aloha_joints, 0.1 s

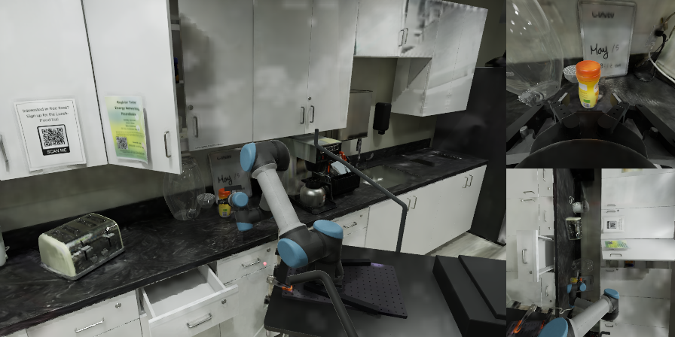R joints -226 -43 113 -224 -102 6, 554 -448 142, 46 -78 -42, -86 -51 0, 85. Camera 41 1129 901, 22 -92 -32, -97 -23 0
[-3.936, -0.753, 1.969, -3.909, -1.787, 0.101, 1.00]

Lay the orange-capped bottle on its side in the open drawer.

[-3.940, -0.738, 1.948, -3.901, -1.784, 0.102, 1.00]
